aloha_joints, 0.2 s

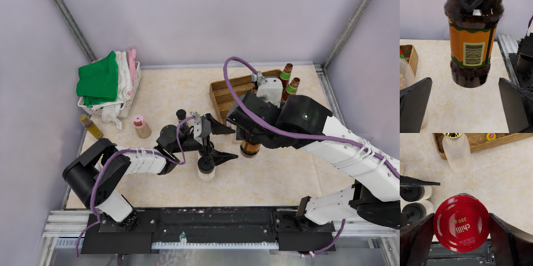R joints 61 81 99 -84 40 54, 210 -116 306, 70 -4 -71, -4 -100 2, 66. L joints -44 94 33 72 45 -9, 213 -60 212, 3 -99 15, -100 -3 2, 88. Camera -110 22 860, 49 3 -87, 0 -100 -4
[-0.763, 1.634, 0.579, 1.264, 0.777, -0.158, 0.99, 1.069, 1.417, 1.733, -1.472, 0.706, 0.948, 0.74]

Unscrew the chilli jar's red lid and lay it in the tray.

[-0.761, 1.628, 0.577, 1.287, 0.796, -0.175, 1.00, 1.071, 1.422, 1.736, -1.475, 0.704, 0.950, 0.56]
